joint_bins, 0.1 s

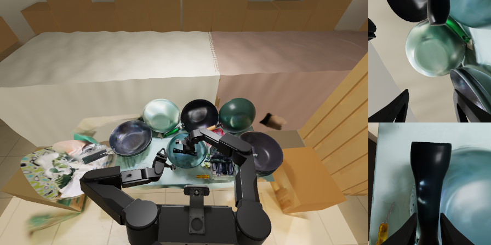R joints -77 10 93 -58 -76 48 55, 485 54 147, -13 39 -91, 99 14 -8, 28. L joints 61 -56 -95 123 -28 -10 -66, 437 200 217, 98 -6 -21, -17 38 -91, 53. Camera -107 37 1171, 64 2 -77, 2 -100 -1

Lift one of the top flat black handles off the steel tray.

127 123 127 131 128 127 129 0 129 133 129 123 128 128 128 142
